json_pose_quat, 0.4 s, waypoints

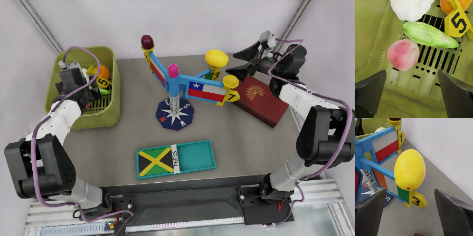R 468 -216 267, 49 87 1, 87 -49 0, 83. L 441 409 142, 68 38 -62, 37 -92 -16, 88. Camera -33 32 816, 45 -3 -89, -7 -100 -1
{"right": {"position": [0.468, -0.216, 0.267], "rotation": [0.358, -0.606, -0.357, -0.614], "gripper": 0.083}, "left": {"position": [0.441, 0.409, 0.142], "rotation": [0.153, -0.890, -0.137, -0.408], "gripper": 0.088}}

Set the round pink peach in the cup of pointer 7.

{"right": {"rotation": [0.358, -0.605, -0.357, -0.615]}, "left": {"position": [0.426, 0.422, 0.121], "rotation": [0.170, -0.898, -0.158, -0.373], "gripper": 0.089}}
